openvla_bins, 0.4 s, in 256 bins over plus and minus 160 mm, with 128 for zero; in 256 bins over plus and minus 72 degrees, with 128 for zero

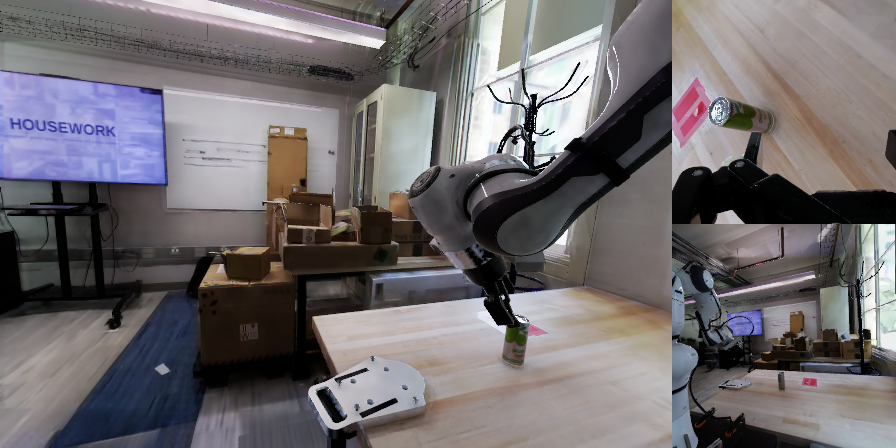R 361 170 558, 64 70 31, -33 62 -71, 87. Camera 488, 4 -99 -15

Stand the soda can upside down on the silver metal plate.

144 161 161 115 105 91 255
